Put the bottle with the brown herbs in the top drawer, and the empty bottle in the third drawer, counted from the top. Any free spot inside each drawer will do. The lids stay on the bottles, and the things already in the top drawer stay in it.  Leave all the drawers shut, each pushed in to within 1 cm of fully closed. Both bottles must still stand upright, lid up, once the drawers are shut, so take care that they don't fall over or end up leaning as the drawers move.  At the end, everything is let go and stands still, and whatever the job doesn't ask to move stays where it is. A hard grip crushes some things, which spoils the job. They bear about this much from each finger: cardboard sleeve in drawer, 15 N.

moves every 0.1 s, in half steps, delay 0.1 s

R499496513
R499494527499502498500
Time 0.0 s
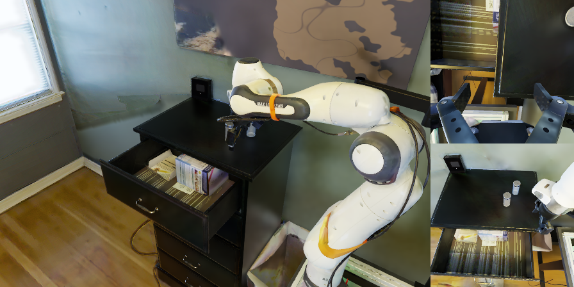C533 R523671508494599511552494585089e603604408

R496486567496504498500
R494482604493506497500
R491482644490506495500
R487486668486506493500
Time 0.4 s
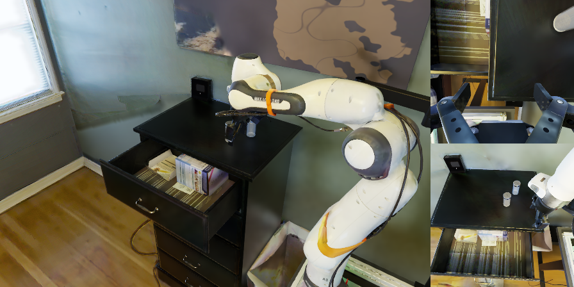C533 R522669516493599512554494584089e598604413

R483498683483508492500
R478506691483508492500
R476516680485506491500
R476522668486504493500
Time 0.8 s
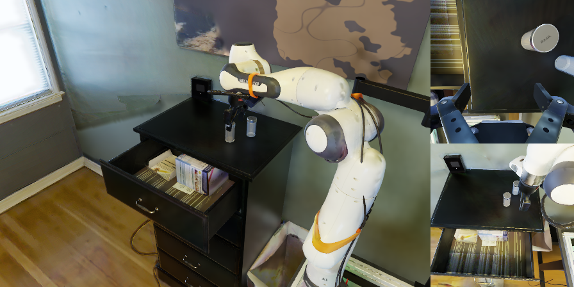C533 R522668540496600507558497581089e582606430

R478520628488502493500
R481514596490500495500
R487504556493498497500
R491494527
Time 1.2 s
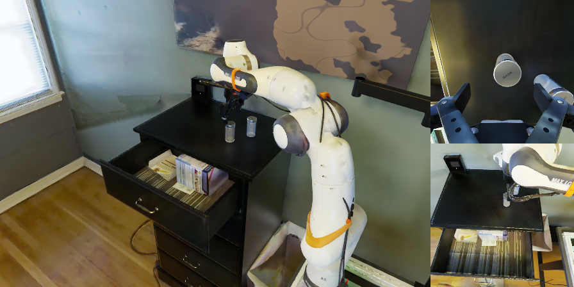C533 R520672559499600502561499579089e568614447

R497488509
R500488500
R502492496
R502496496
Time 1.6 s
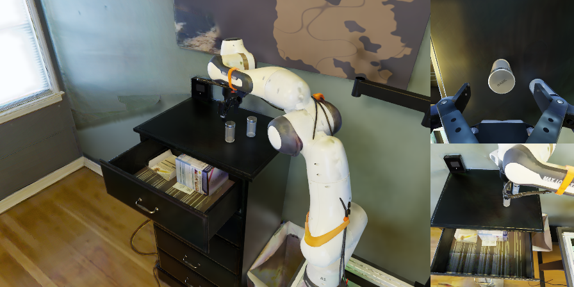C533 R518671562500600502561498580089e566616451

hold
hold
hold
hold
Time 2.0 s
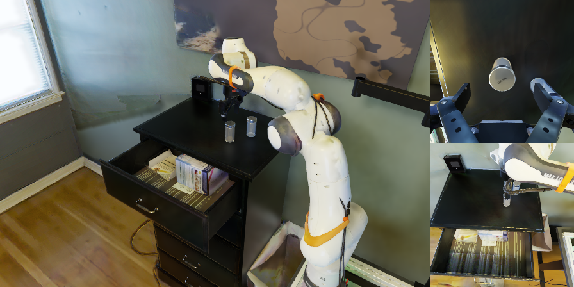C533 R519671562499600501560500580089e566617452

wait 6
R501510497
R501520497
R501544497
R501566497
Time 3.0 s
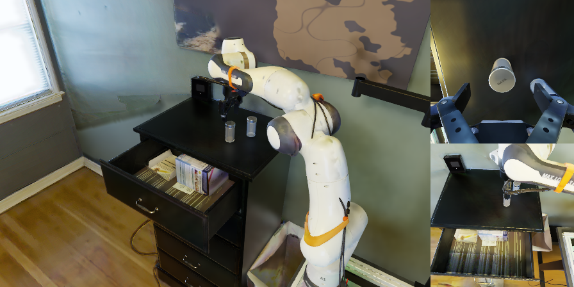C533 R519672562499600500560500580089e565617452

R498582501
R496588500
R494576499
R492560495
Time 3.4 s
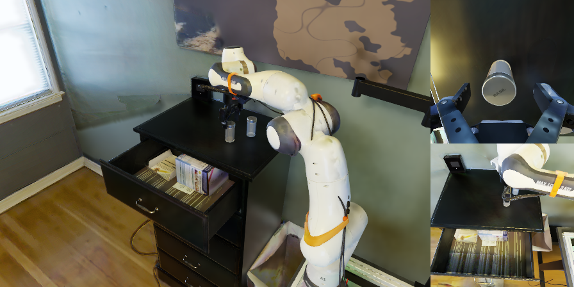C533 R520682562500600499560501580089e565617452

R491536494504500502460
R491520494504500502460
R492510495504500502460
R492506495504500502460
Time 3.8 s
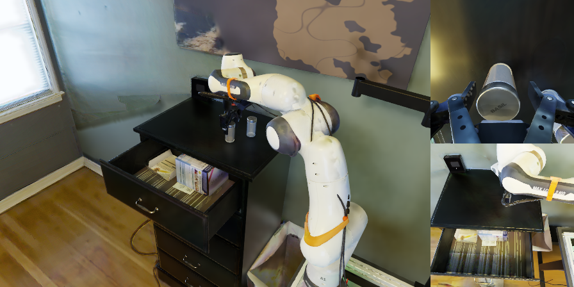C533 R520687562500600498560501580071e565617452

R492506495504500502460
R492506495504500502460
R494504494504500502460
R497504495504500502460
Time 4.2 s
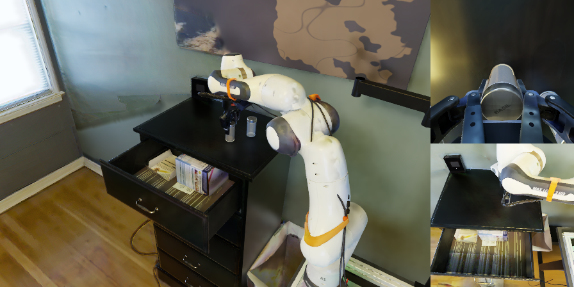C533 R519687562500600499560501580044e565617452

R498504494503500501460
R500504493501500502460
R500504493
R500504493
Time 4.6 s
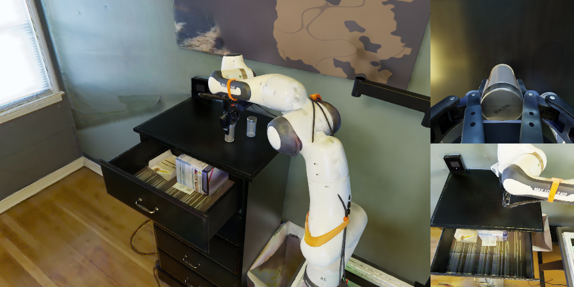C533 R519687562499600500560500580044e565617451

R501504494
R501504494
R502492496
R501478497
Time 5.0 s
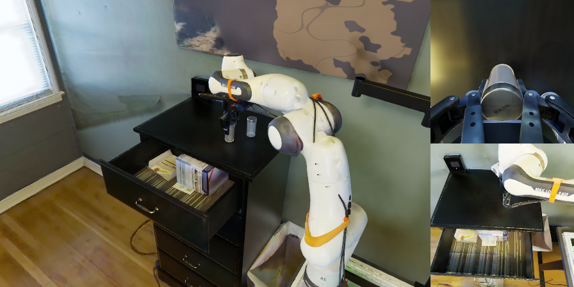C533 R519687562498600501560501580044e566616451

R498448489
R495420482
R491414472
R489420469
R495444477
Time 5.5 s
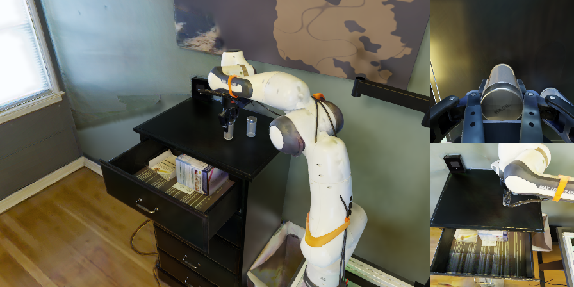C533 R517681559497600500559502581044e567615449

R502464489498502494490
R509478499500504493490
R512482504500504493490
R510482505500504493490
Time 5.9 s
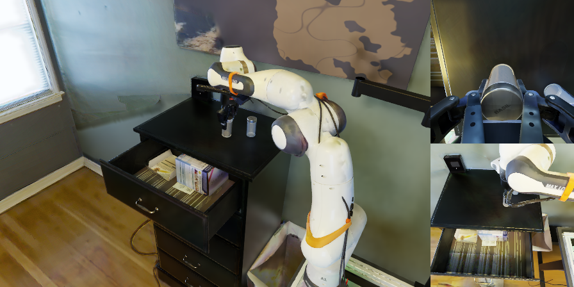C533 R515678556496600500559502581044e567614447

R510482505500502493490
R506482506
R502486506
R500494507
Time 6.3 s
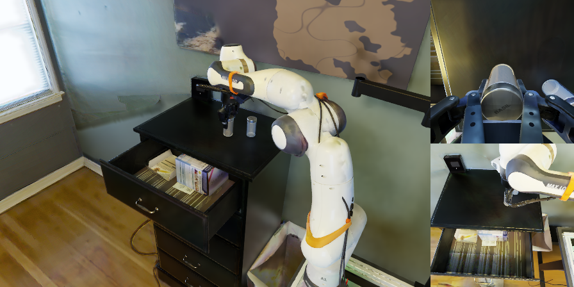C533 R517676556499600500560501580044e567614447

R498500508
R497506507
R499506506
R500504504
